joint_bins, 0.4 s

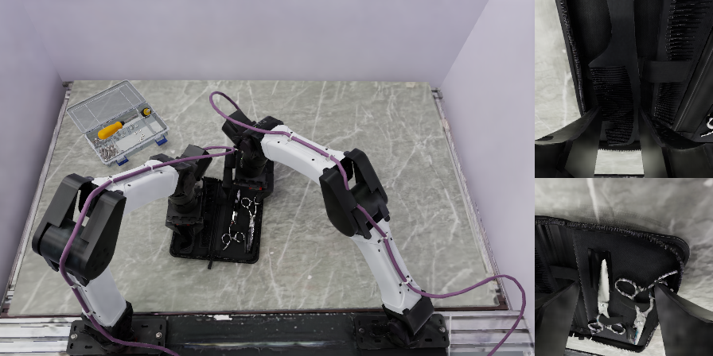R joints 41 137 113 -55 -5 44, 338 40 25, 9 19 -98, -4 -98 -19, 71. L joints -27 100 57 -42 -4 -24, 248 175 20, 12 0 -99, -5 -100 -1, 34. Camera -167 25 960, 51 -4 -86, -2 -100 4

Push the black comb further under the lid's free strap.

128 128 129 128 128 127 203 129 128 129 128 129 129 141
